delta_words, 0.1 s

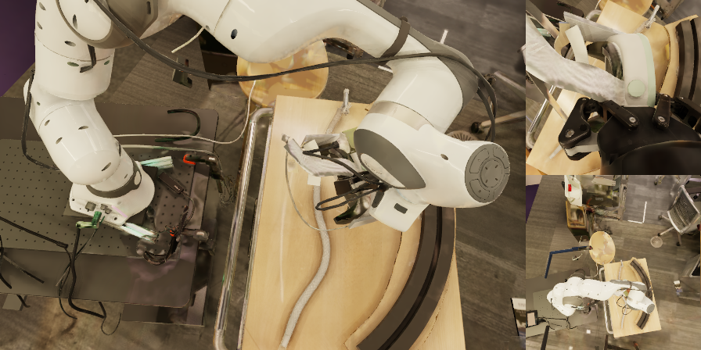R 200 675 318, -18 90 41, 94 4 34, 86. Camera 806, 0 90 43, 100 0 0

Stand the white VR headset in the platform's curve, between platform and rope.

R right 26 down 7 near 36 cw 15 close 40
